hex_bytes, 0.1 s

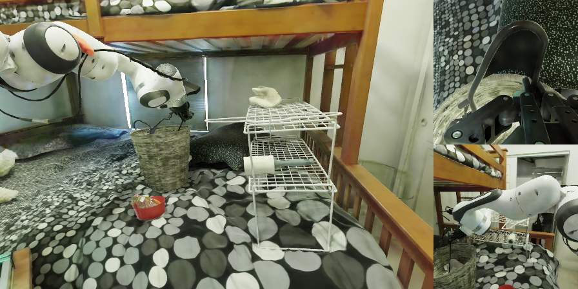R -162 213 1129, 5 65 76, 87 34 -35, 8. Camera 503, 0 29 96, 100 2 0

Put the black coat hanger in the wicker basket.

8067FF805800800800FFF
